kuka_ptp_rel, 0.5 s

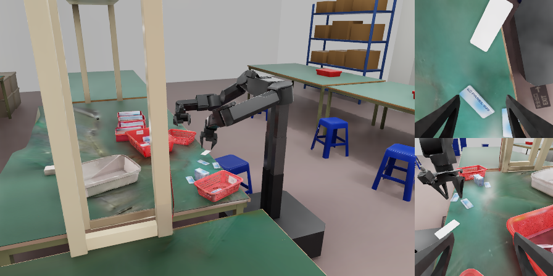R joints -39 47 28 -58 -20 87 -18, 450 -281 166, 15 96 -25, 99 -15 1, 75. L joints 79 -15 -112 96 60 -15 -55, 368 -28 80, 10 -19 -98, -95 27 -15, 58. Camera 982 1690 807, -32 -88 -34, -94 34 0

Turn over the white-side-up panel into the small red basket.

R: GRIP(76.2)
L: PTP_REL {A1 0.10, A2 12.38, A3 -0.55, A4 -12.50, A5 0.49, A6 -16.05, A7 1.51}
L: GRIP(58.9)
